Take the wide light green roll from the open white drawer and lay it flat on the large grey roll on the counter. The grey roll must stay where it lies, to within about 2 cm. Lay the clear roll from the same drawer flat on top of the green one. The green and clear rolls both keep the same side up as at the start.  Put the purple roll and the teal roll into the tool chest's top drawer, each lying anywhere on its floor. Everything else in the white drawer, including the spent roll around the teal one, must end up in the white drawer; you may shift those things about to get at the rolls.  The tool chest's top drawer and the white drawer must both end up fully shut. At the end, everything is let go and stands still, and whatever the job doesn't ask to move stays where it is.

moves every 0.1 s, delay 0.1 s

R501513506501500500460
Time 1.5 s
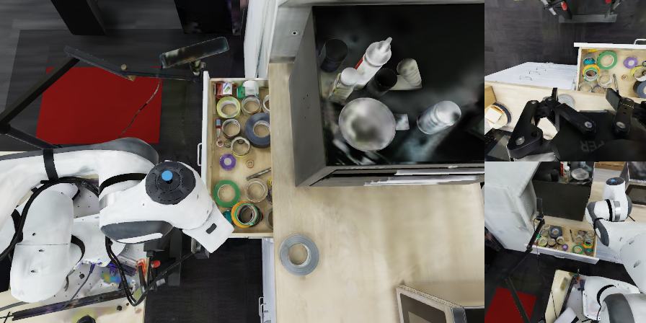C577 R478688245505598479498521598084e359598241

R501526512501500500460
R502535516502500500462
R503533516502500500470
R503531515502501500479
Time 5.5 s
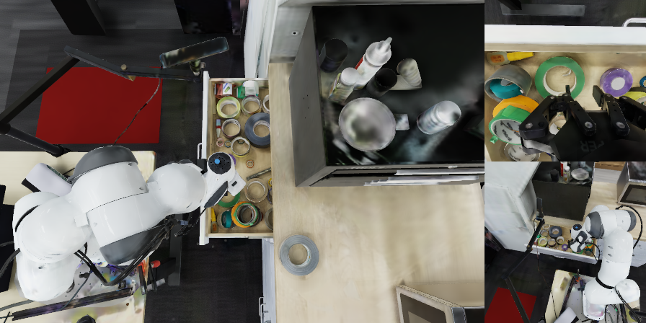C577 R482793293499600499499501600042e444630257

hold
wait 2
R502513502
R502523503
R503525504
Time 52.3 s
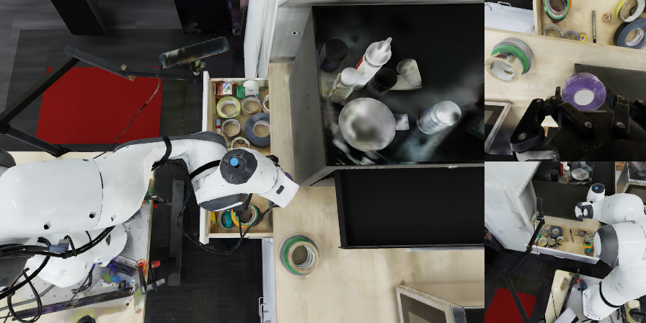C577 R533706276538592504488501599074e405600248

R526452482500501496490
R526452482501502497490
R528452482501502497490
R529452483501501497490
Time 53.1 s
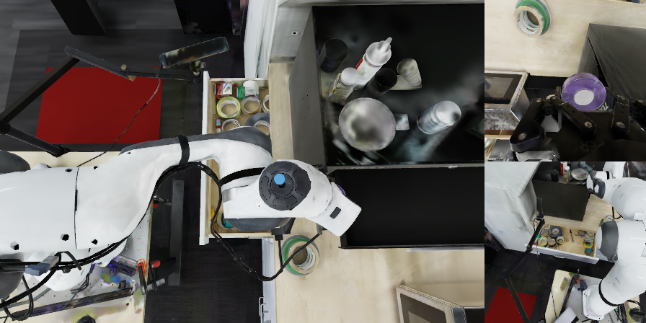C577 R558673263547588503492501600074e411602249

R534494497
R536497499501500499490
R536502500
R536505501
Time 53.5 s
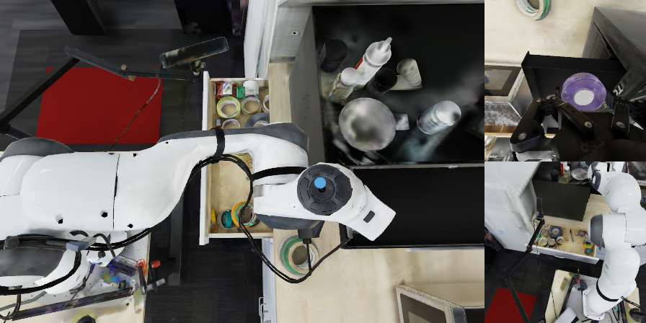C577 R573673262548588503492501600074e423610255

R535505501
R535504501
R533506502
R530507502
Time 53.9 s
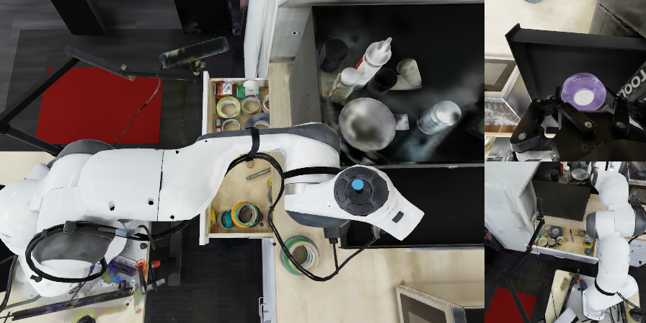C577 R587677262547588503492501600074e435620257

R521505502
R512506501
R505508501
R504511501
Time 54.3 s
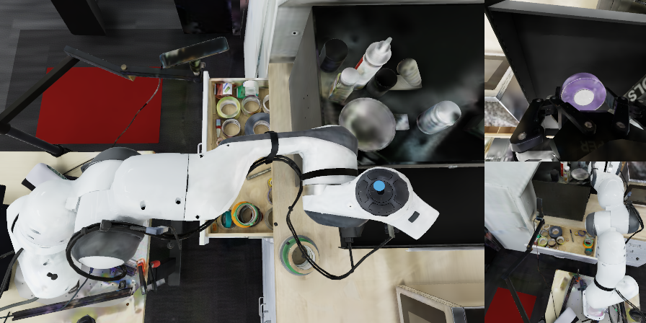C577 R592682263547588503492501600074e442628257

R505508500
R504505500
R503503500
R502501501
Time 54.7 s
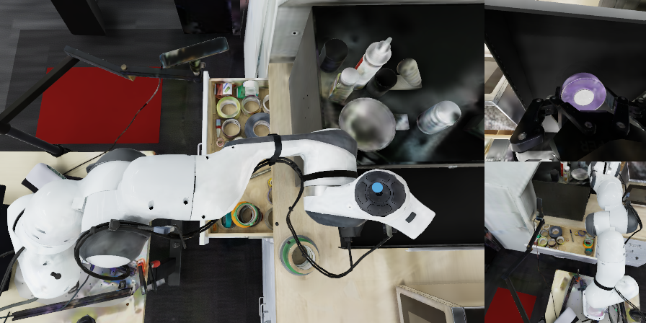C577 R594686262547588503492501600074e444630257

R502501501
R501502501
R501505500
R501503500
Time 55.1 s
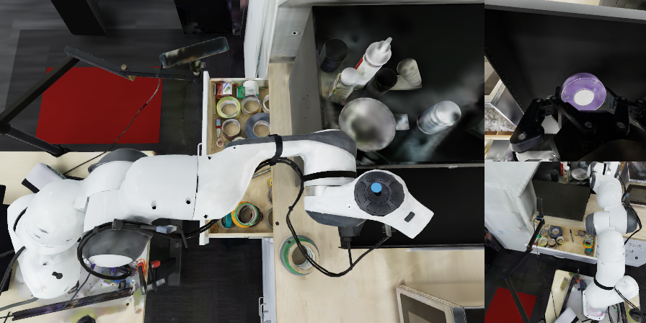C577 R594688263547588503492501600074e444631257

hold
R500497500
R500497500
R500497500
R500498501
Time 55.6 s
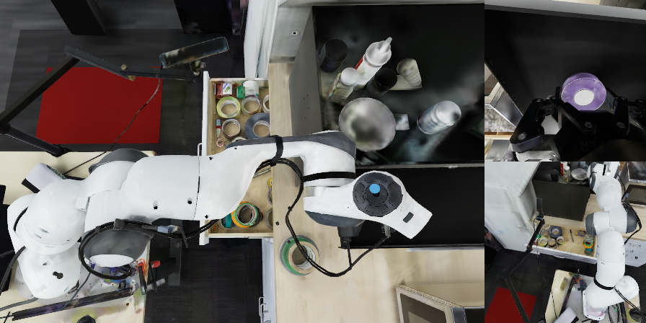C577 R594688263547588504492500600074e444631257

hold
hold
hold
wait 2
R500500500500500500514
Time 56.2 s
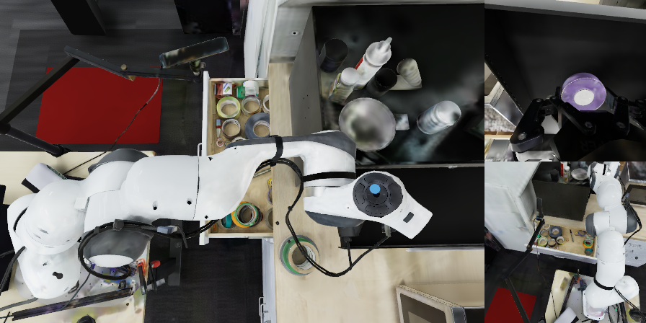C577 R594688263547588504492500600074e444631257

R500499500500500500511
R500499500500500500511
R500500500500500500505
hold
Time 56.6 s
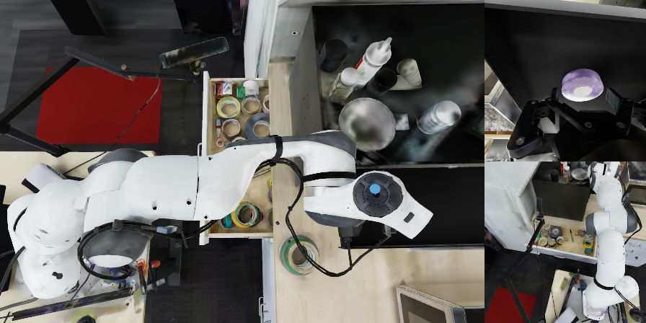C577 R594687263548588504492500600084e444630257

hold
hold
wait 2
R493483499
R486467499
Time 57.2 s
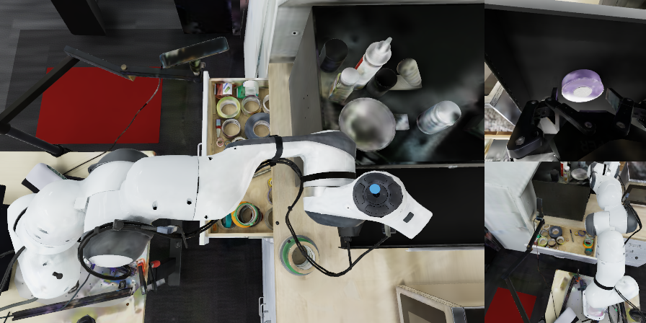C577 R594686263548588504491500600084e442628257

R472470499499498502500
R465487499499497502500
R464502499499496502500
R463502499499496501500
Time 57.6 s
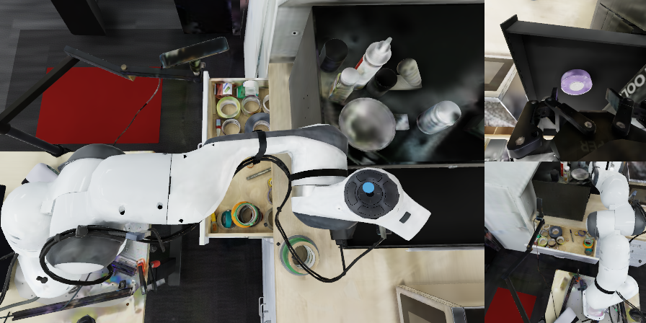C577 R582678263546589505487501599084e433618255

R462500499499496502500
R462501499499496501500
R463502499499495501500
R462502499499495501500
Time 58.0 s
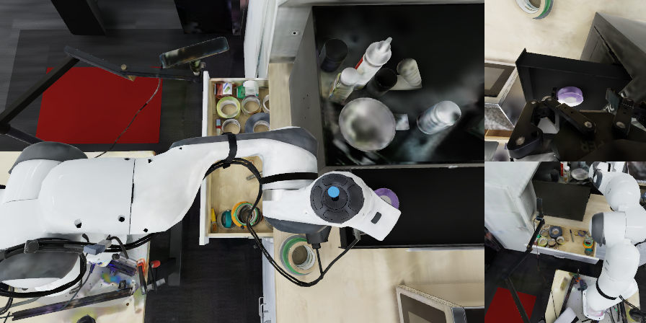C577 R567677263543590507481502598084e421608252

R463504498499495502500
R464507499499494503500
R466513498499492503460
R467516498499491503460
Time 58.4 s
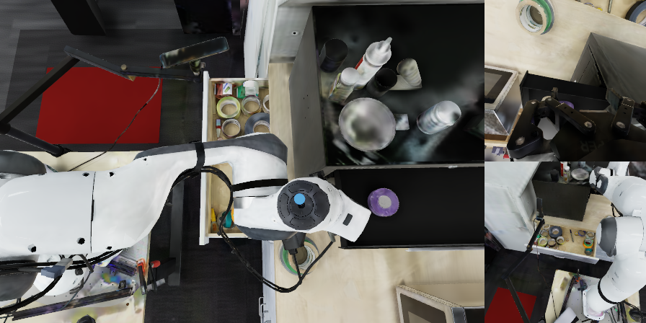C577 R553680262538592510471502596080e411602246

R470521498499491503460
R472523498499490504460
R475527498499489504460
R477527498499489504460
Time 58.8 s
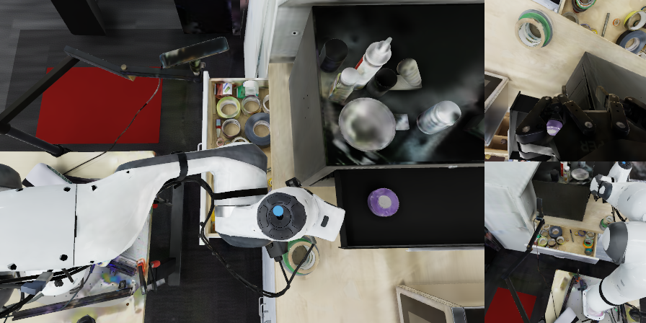C577 R541690261531594513457502590046e406599243

R478528498499489504469
R478527499499488504477
R477527498499488504486
R477527498499489504494
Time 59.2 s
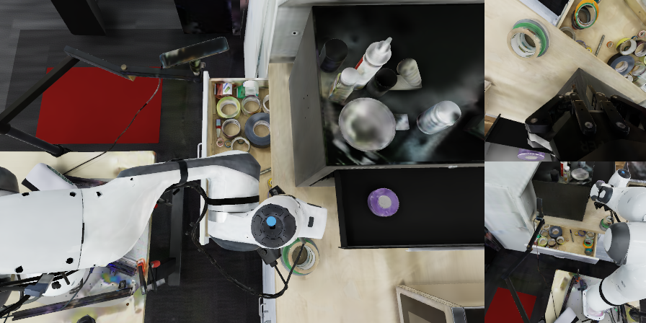C577 R532702260523596516442501581014e406599242

R477528498499489505500
R477528498499489505500
R478528498499489504500
R478528498499489504500
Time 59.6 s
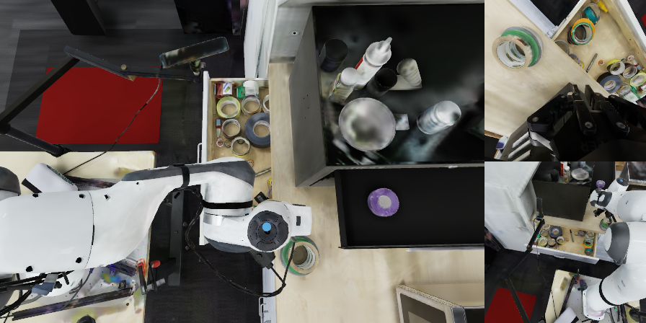C577 R522713259513598517429498571014e406599242

R478528498499489504500
R478528497499488504500
R478528498499488505500
R479527497499489505500
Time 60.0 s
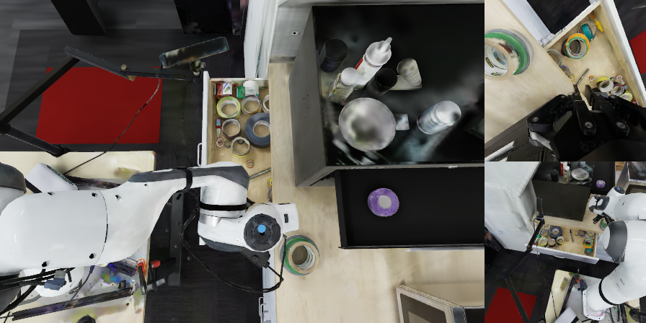C577 R512725258504599516418494557014e408600244

R479528498499489504500
R478528498499489504500
R477528498498489504500
R479528498498489504500
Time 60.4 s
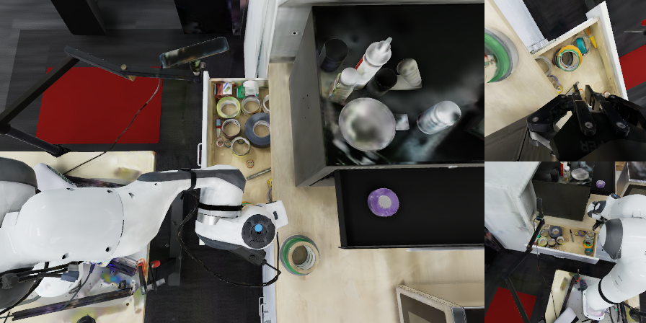C577 R503737257495599514410489543014e411602246

R479528497498489504500
R478528496499489504500
R478528497499489504500
R479528498499489504500
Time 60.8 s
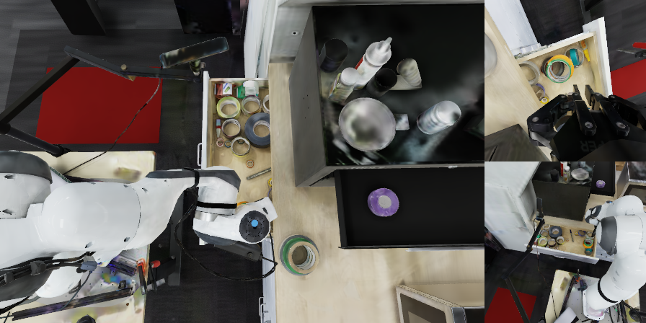C577 R494748256486599510405484528014e416604248

R479528498498489504500
R479528497498489504500
R479528497499489504500
R480529497499489504500
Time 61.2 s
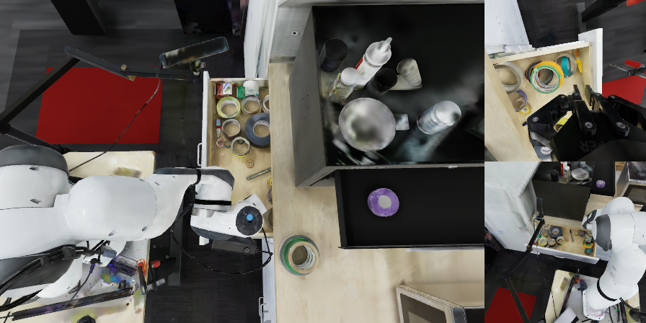C577 R485760255478598505403478512014e421608252

R483531497499491504500
R486531498499493503500
R493519499499496501500
R497516500
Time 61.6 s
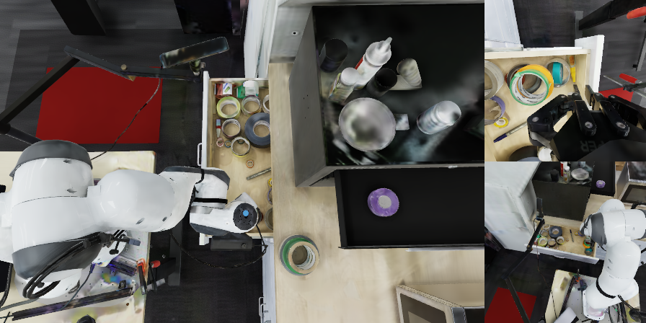C577 R479772254474597500404474502014e428613255

R497516501500498501500
R496522499
R499516499
R500510501
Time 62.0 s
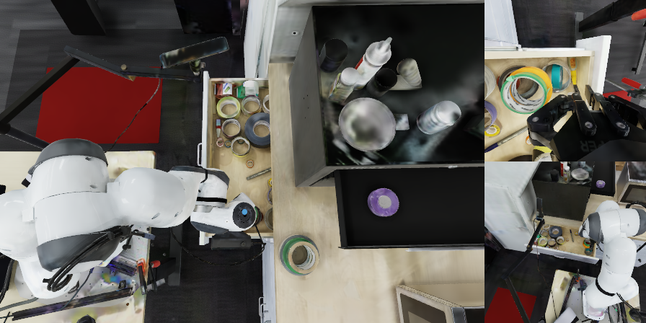C577 R477778254473596500404473500014e432617257

R500508501
R500510500
R500509500
R500507500501499500500
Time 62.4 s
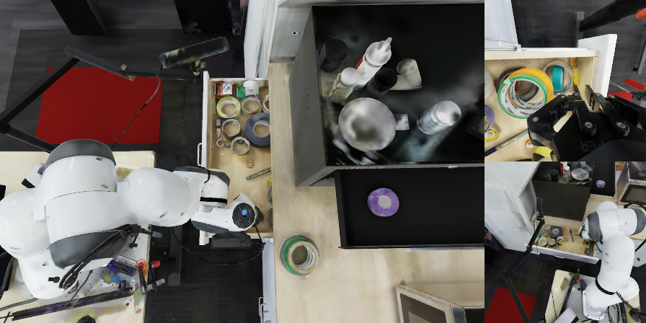C577 R477782254473596500404473500014e434619257

R500507500
R501508500
R501506501
R500503501
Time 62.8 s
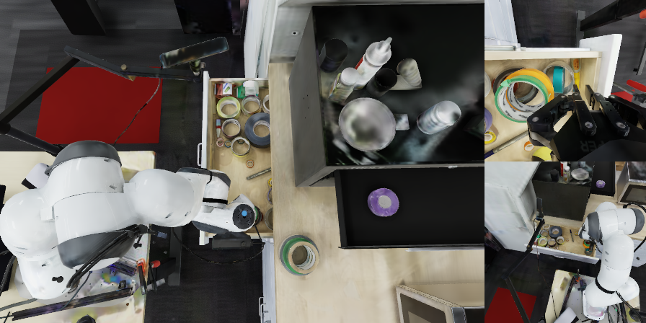C577 R477784254473596500404473499014e436621257

hold
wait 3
R499510500
R498518500
R498522499
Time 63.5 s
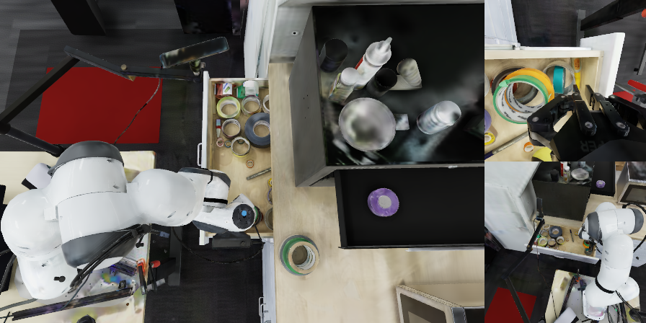C577 R476788254473596500404473499014e438623257

R500515500
R500509501
R499508501
R499510500
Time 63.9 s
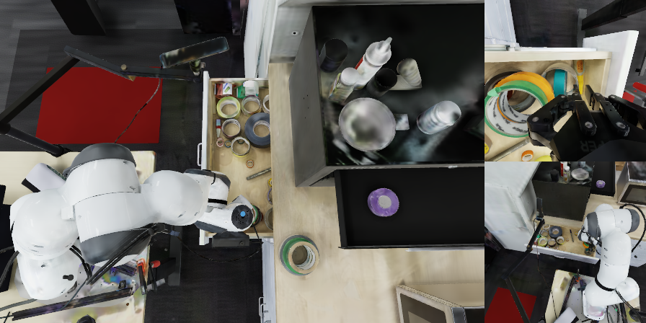C577 R476793254473596500404473499014e441627258

R499509500
R499507500
R499507500
R500506500
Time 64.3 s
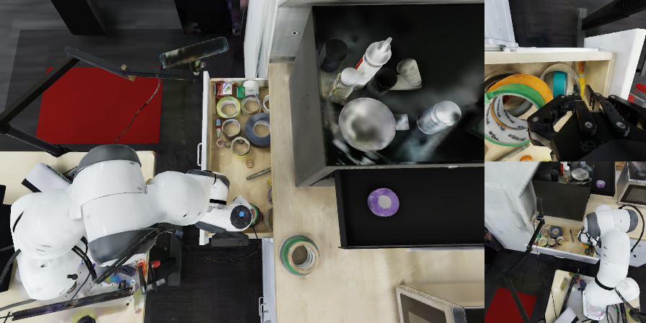C577 R475796254473596500404473499014e443629258

R500504500
hold
R501501501500500500486
R500501500500500500486
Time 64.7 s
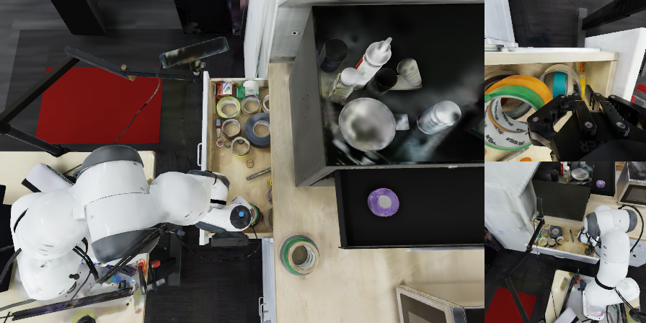C577 R475796254473596500404473499011e443630258

R500501500500500500490
hold
hold
hold
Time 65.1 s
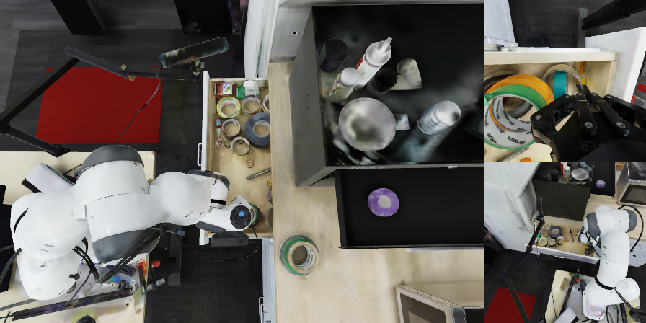C577 R475797254473596500404473499003e443630258

R493498501500500504498
R486496502500500508498
R487495512499500508498
R492496521499500506498
R495498530499500503498
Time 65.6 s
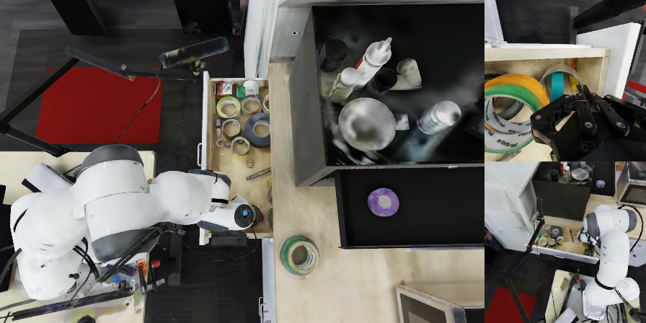C577 R470796258464593500407464499003e443630259

R499499531
R501500530
R500500531
R500500532500500501498
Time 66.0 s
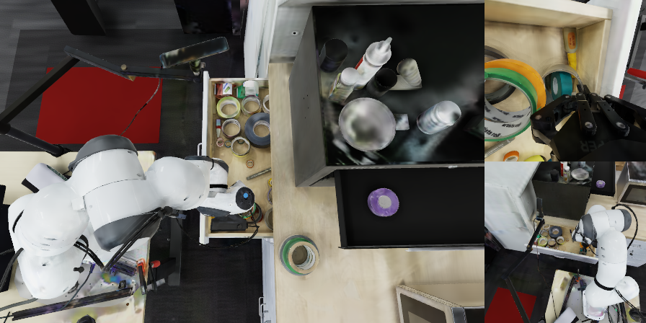C577 R470796271463593500407463499003e441630264

R500499531
R501499530
R500500530499500501498
R500500531
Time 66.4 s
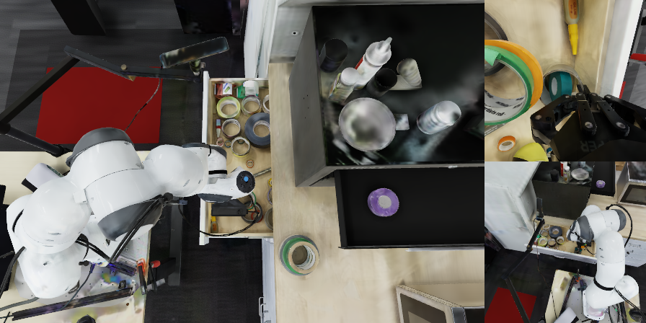C577 R470795284463593501407463499003e440632268

R501500531
R501500532
R500500531
R501499531
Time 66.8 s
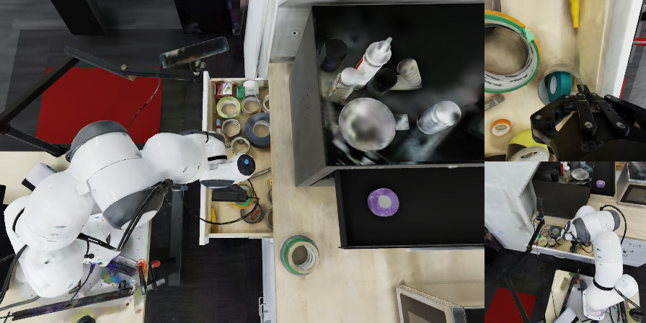C577 R470795297462593500407462499003e439634273

R501499532
R502503524499500494498
R503506517499500489498
R506508508500499486498
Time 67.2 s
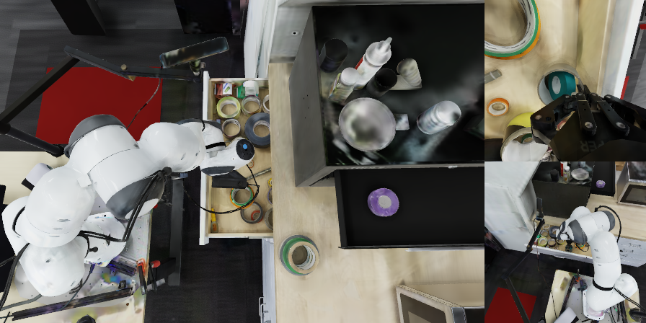C577 R471795307469595500405469500003e437635277

R510510504500499486498
R515506499500501488498
R519501498499501488498
R519494499499502491498
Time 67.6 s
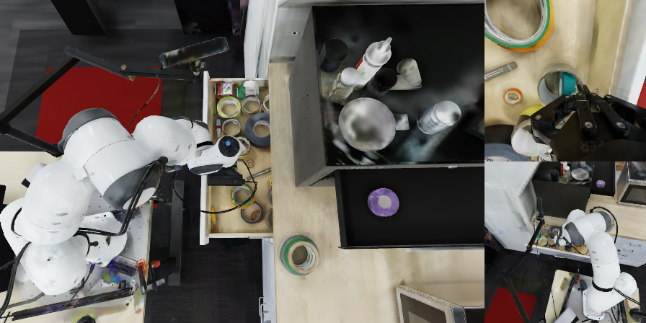C577 R477798308487599501401487500003e435635280

R518487501499503492498
R523487502499509492498
R526491502499514492498
R516498503499509495498
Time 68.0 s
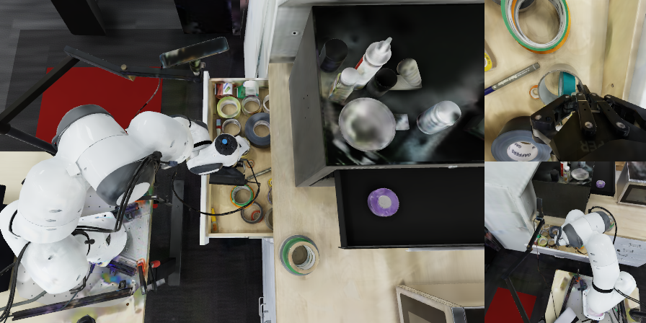C577 R486794309498600500401498512003e433634282

R514500504499509498498
R516499502499513500498
R518499503499512500498
R509499503500506500498
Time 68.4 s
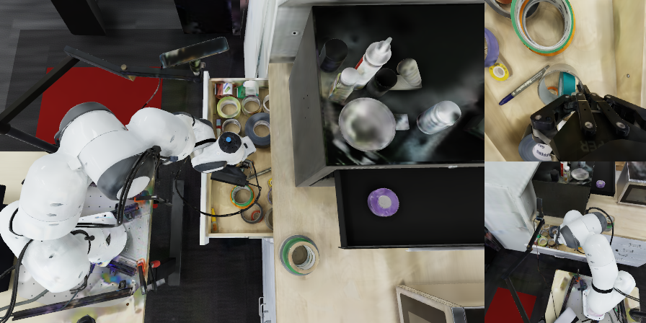C577 R492794310500600500404500528003e432636285

R506500502500505500498
R507499501500506500498
R510499502499506500498
R507499502499505500498
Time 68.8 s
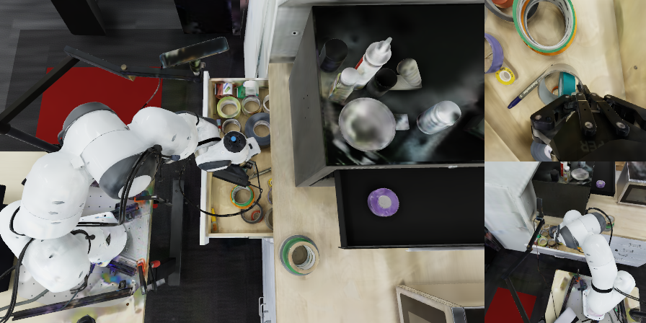C577 R495794311500600500406500535002e433638285

R506500502499505500498
R507500501500506500498
R508499501500505500498
R505499501
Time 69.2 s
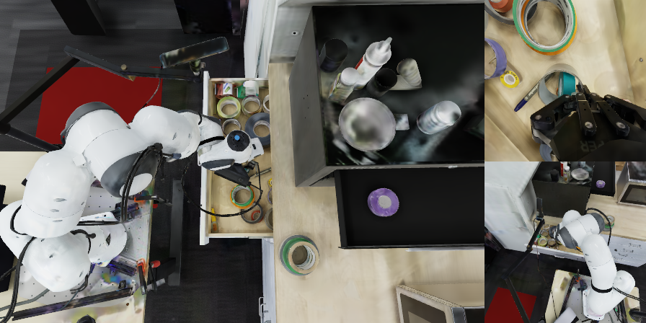C577 R498794311500600500409500542002e433639286

hold
hold
hold
hold
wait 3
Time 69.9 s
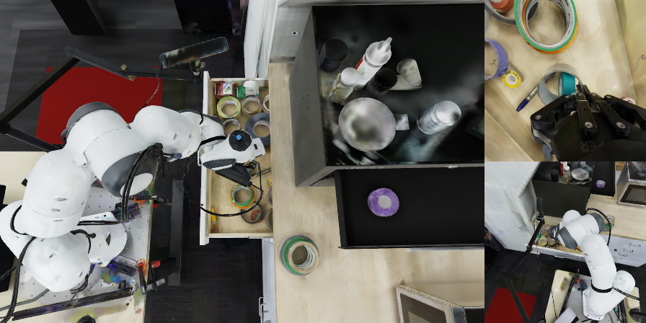C577 R498794311500600500410500543002e432639286

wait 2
R488500503501509499498
R476501505503517498498
R468502508503518497498
R471502508502518497498
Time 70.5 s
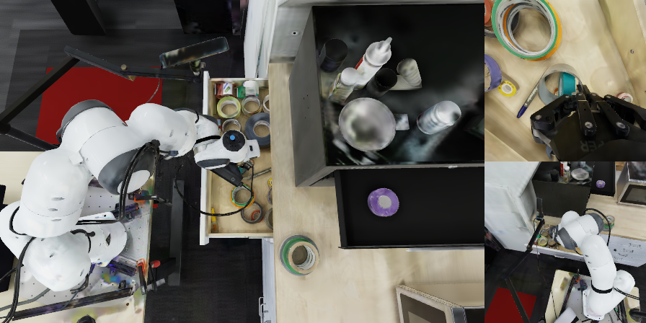C577 R490795313502600502419501559002e430638288

R477501512501519498498
R478501515501520498498
R480506515500518499498
R482511513500516499498
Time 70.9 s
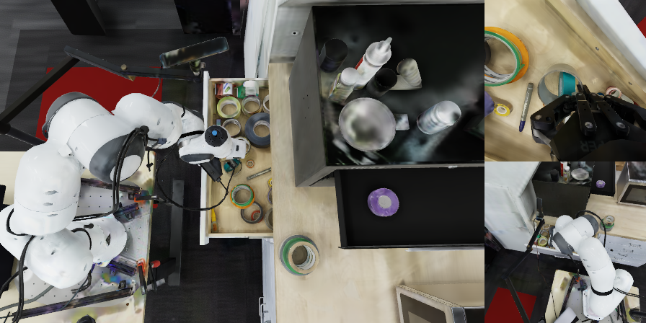C577 R481796319505600502439501579002e424637293

R492515506500509500498
R500514501
R503510498
R502510499
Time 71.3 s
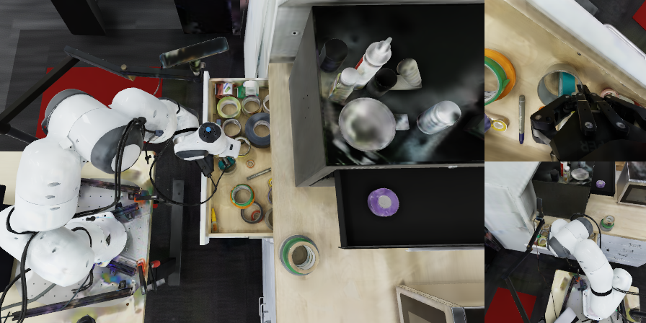C577 R479800321505600502446501584003e422641296

R501510500
R500506502
R500504501
R501504501
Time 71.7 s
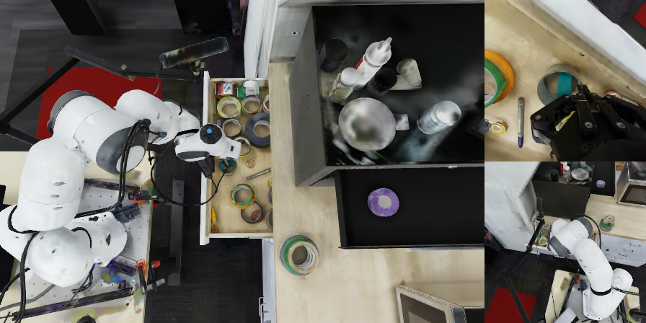C577 R479802320505600501446501584003e424642296

R501503500
R501502499
R503501496
R504501493
R506500489
R506500488
R505500488
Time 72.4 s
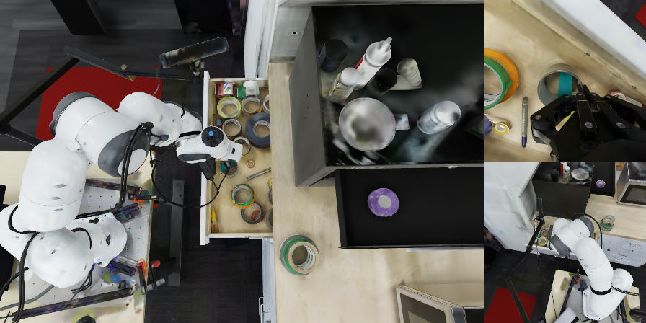C577 R481802317505600502446501584003e426642295

R506501487
R506501486
R506500487
R504491491
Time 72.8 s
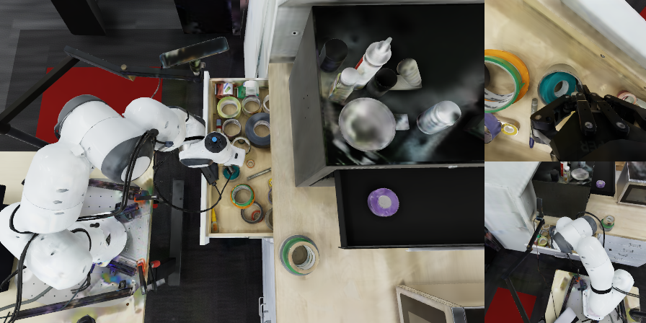C577 R483802312505600502446501584003e428640292

R501483495
R496478505500502500498
R493481509500506500498
R489492519499511499498
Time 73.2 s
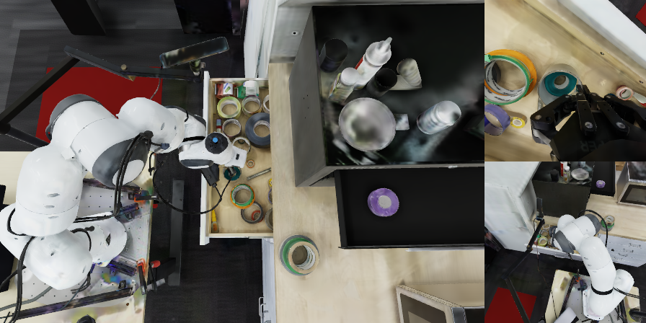C577 R483795314505600502449501586003e425637292

R487500522499513500498
R490503520499510500498
R494503515500509500498
R496501510500508500498
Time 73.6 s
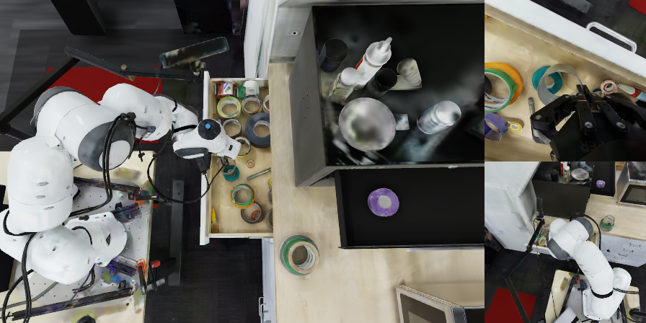C577 R479795322506600500464502593003e418637297

R496502510500506500498
R496502510500505500498
R497502506500505500498
R498501505500504500498
